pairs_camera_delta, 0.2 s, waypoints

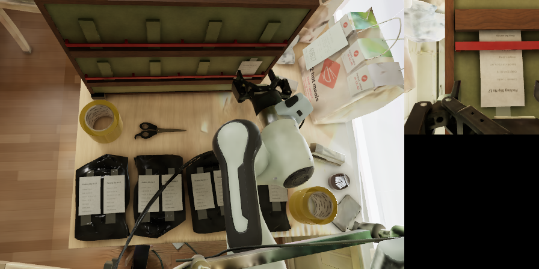R 144 -173 799, -16 -77 62, -98 7 -17, 87. Camera 899, 13 -26 -96

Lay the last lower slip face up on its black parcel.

position x=-10 y=-8 z=+16 rotation rx=+1.1 ry=+1.1 rz=+1.4 grip=+1
